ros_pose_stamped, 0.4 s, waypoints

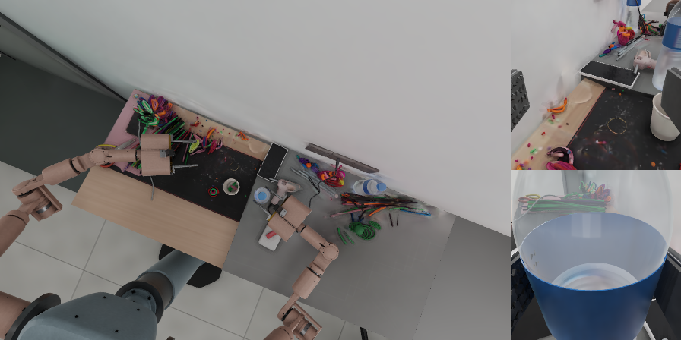R 521 -291 140, 34 91 -22, 94 -35 -1, 62. L 585 5 192, 37 -90 -24, -92 -38 -1, 81. Camera 534 -262 1249, 7 3 -100, 33 -94 0
right_pose: {position: {x: 0.5206, y: -0.2910, z: 0.1400}, orientation: {x: -0.644, y: -0.445, z: -0.509, w: 0.358}}
right_gripper: {position: 0.0617}
left_pose: {position: {x: 0.5853, y: 0.0046, z: 0.1919}, orientation: {x: 0.652, y: -0.441, z: 0.516, w: 0.338}}
left_gripper: {position: 0.0814}

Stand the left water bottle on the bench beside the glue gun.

right_pose: {position: {x: 0.5206, y: -0.2910, z: 0.1400}, orientation: {x: -0.644, y: -0.444, z: -0.509, w: 0.359}}
right_gripper: {position: 0.0820}
left_pose: {position: {x: 0.5852, y: 0.0046, z: 0.1918}, orientation: {x: 0.657, y: -0.437, z: 0.515, w: 0.335}}
left_gripper: {position: 0.0819}
